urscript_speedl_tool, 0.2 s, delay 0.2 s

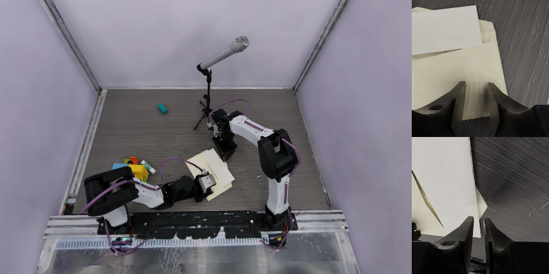R 109 912 429, -12 99 -7, 87 14 47, 15. L 40 926 286, 83 43 35, 38 0 -92, 30. Camera 951, 2 86 51, 100 -2 0

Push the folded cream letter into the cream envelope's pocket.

speedl(in_tool([0.001, 0.000, 0.002, 0.00, 0.01, 0.02]), a=5) # right
rq_move(129) # right
speedl(in_tool([0.000, 0.003, -0.001, 0.00, 0.00, 0.00]), a=5) # left
rq_move(172) # left
